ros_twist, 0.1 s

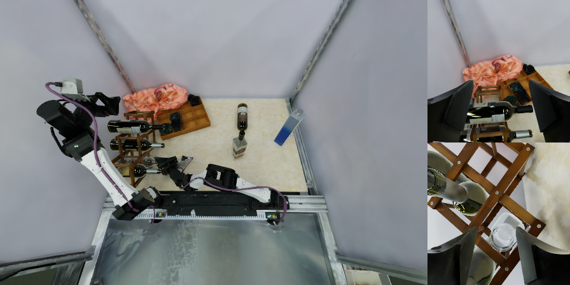R 218 323 87, 78 62 -3, -13 12 -98, 58. L 310 409 506, 100 -10 -1, -10 -100 1, 86. Camera -140 -20 973, 47 2 -88, 1 -100 -2

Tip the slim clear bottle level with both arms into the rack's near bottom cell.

right_twist: {linear: {x: -0.002, y: -0.007, z: 0.023}, angular: {x: 0.12, y: -0.05, z: -0.01}}
right_gripper: {position: 0.058}
left_twist: {linear: {x: 0.000, y: 0.000, z: 0.000}, angular: {x: 0.00, y: 0.00, z: 0.00}}
left_gripper: {position: 0.087}
